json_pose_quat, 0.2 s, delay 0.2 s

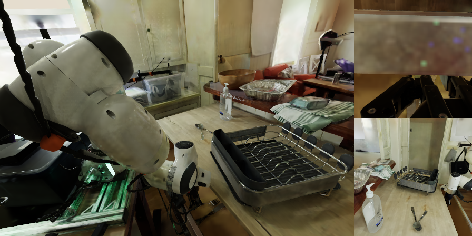R 334 -124 -146, 3 -2 -100, -35 94 -3, 22. Camera 286 -556 514, 5 90 -43, 99 -10 -11
{"arm": {"position": [0.334, -0.124, -0.146], "rotation": [0.011, -0.179, 0.984, -0.011], "gripper": 0.022}}

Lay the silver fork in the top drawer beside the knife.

{"arm": {"position": [0.328, -0.104, -0.165], "rotation": [0.018, -0.188, 0.982, 0.006], "gripper": 0.000}}
